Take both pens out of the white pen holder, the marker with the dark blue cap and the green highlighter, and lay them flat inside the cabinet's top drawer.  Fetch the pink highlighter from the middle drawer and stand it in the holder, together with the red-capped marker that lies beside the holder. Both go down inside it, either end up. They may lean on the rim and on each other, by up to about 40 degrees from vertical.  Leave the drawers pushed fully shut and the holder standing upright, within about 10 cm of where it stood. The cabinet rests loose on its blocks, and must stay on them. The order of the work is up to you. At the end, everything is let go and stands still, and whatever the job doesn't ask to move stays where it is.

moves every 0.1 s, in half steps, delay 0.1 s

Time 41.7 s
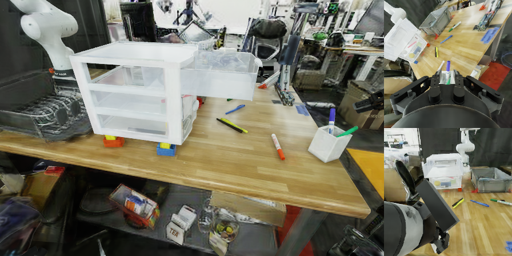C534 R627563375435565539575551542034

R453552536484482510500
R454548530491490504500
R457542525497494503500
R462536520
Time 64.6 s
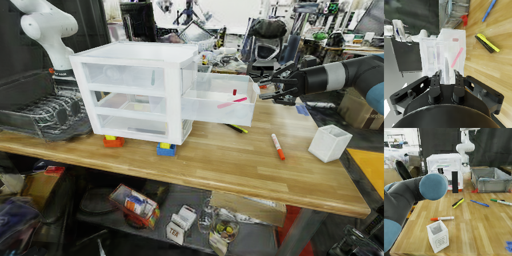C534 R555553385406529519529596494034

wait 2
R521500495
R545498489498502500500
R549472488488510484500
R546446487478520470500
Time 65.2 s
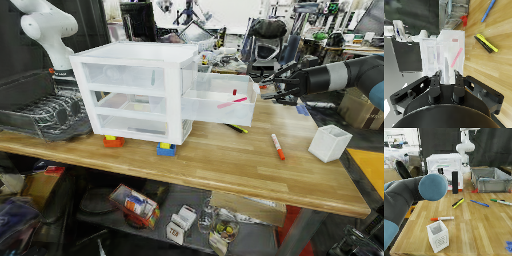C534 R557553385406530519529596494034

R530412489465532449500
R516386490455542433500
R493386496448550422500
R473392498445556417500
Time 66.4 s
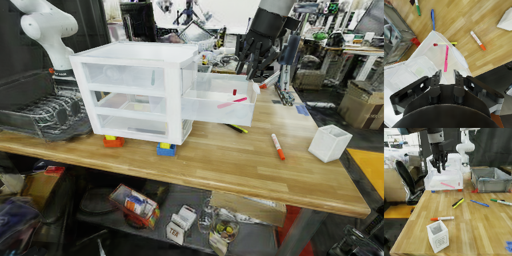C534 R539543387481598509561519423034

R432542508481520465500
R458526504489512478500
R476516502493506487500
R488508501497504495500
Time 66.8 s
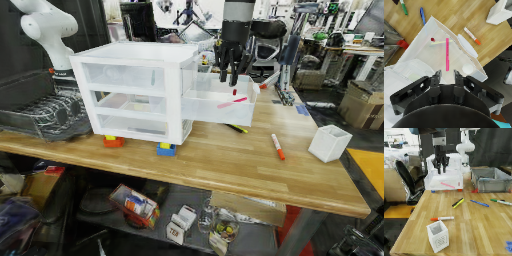C534 R529549389498600501555502416034

R494506501
R496504501
hold
hold
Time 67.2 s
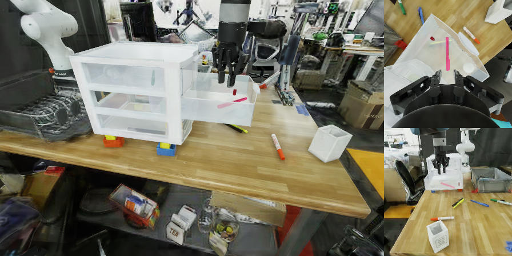C534 R528550389500600500554500416034

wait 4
R502522500500498500500
R504546501
R504572501500496500500
R506592501500494500500
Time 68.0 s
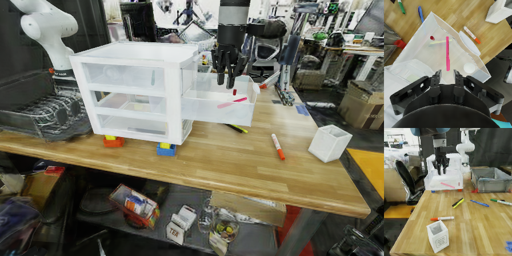C534 R528552389500600500554500416034

R506590501
R504582501
R504572499
R504562499
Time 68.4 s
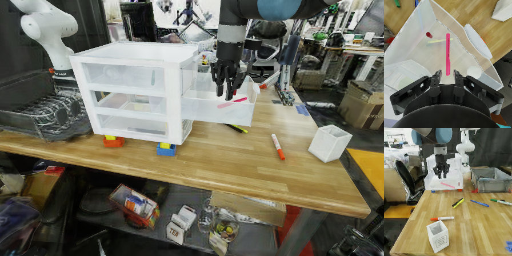C534 R528562389500600500556500417034

R504546499
R504530499
R504518499500500500466
R502512500500500500466
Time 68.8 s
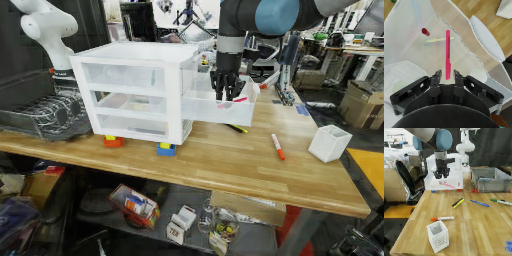C534 R528567389500600500556500417034

R502508500500500500466
R502506500
R502504500500500498481
R502502500500500498486
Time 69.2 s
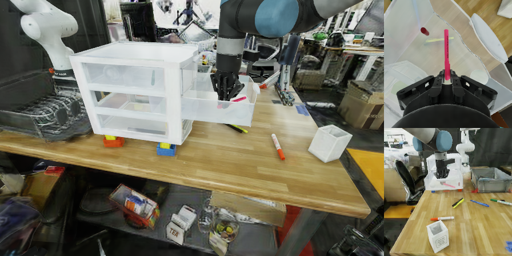C534 R528568389500600500556500417014

R502502500500500498486
R502502500500500500486
R502484500
R500466500
R500426500
R500392500
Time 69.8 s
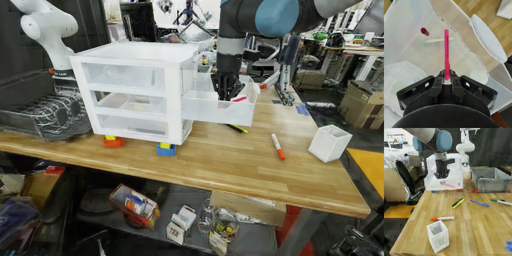C534 R529568389500600500556500417014

R515360503495498503490
R532338503490494509490
R578342506474488521490
R617352509462480530490
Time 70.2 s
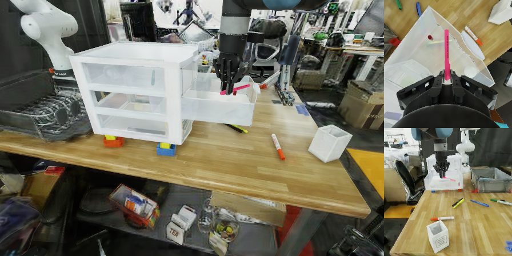C534 R531554389499600498557499418014

R656376499450474539490
R681396489441470547490
R690430462436468552490
R695458437433466555490
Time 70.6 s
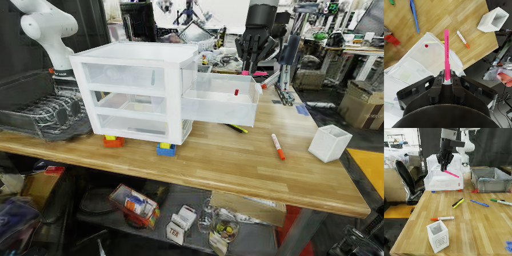C534 R548540389487596477566491425014

R691488413433466555490
R687510397433468555490
R684524386433468555490
R681532380433468555490
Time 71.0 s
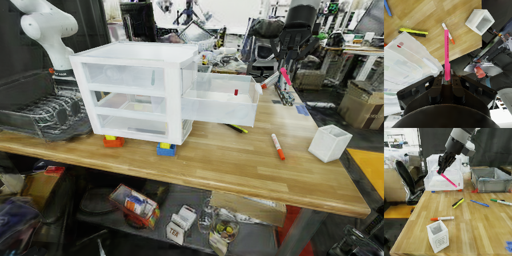C534 R571538380473581448578487439014

R679536379433468555490
R679538379433468553490
R660538394439472548490
R642540408446474542490
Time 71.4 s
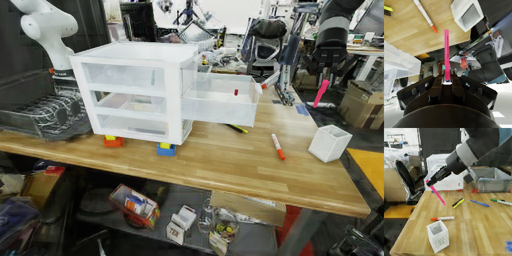C534 R593543366467557425588490454014

R607544439462482532490
R576552465474488521490
R545540483485492514490
R525528492491496506490
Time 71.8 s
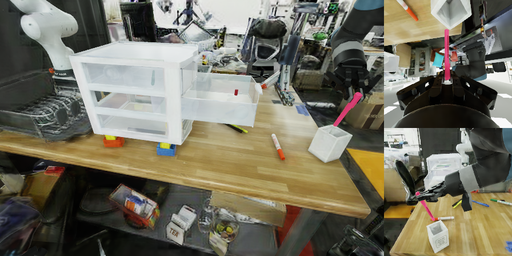C534 R607549358467537413593496463014

R512516497495498503490
R506506499
hold
hold
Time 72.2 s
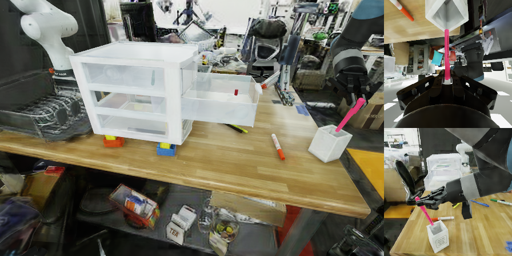C534 R610552357467534412593497464014

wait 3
R501514506
R505530513
R509550520
R510566526
R514586532
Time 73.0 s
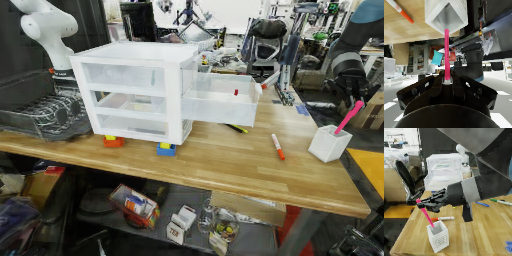C534 R610555358467533412593497464014

R517600535
R517600535
R516594533
R513580528
